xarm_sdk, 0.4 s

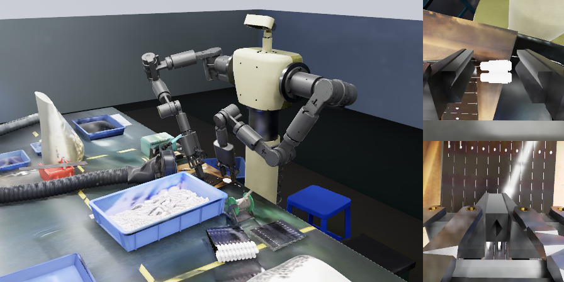R 253 -146 32, -13 36 -92, 94 35 1, 0. L 159 -49 37, -32 -23 -92, -28 95 -14, 44. Camera 1243 1419 878, -52 -78 -34, -83 56 0
right.set_servo_cartesian([253.0, -146.2, 32.0, 179.5, -22.7, 110.5])
right.set_gripper_position(0)
left.set_servo_cartesian([159.1, -48.7, 37.2, -171.6, -21.8, -166.4])
left.set_gripper_position(482)

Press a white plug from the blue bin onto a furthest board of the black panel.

right.set_servo_cartesian([253.1, -146.3, 32.1, 179.5, -22.7, 110.4])
left.set_servo_cartesian([161.4, -48.4, 48.6, -171.5, -21.9, -166.3])
left.set_gripper_position(496)
